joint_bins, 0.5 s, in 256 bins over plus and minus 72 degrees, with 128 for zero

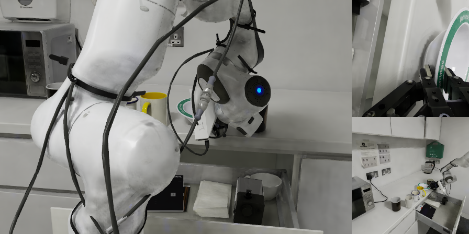R joints -34 23 19 -121 110 146 -52, 672 -106 31, 79 38 -49, 45 18 87, 16. Camera -537 -186 435, 94 14 -31, 15 -99 0

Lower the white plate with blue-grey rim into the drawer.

128 122 129 127 123 130 136 1
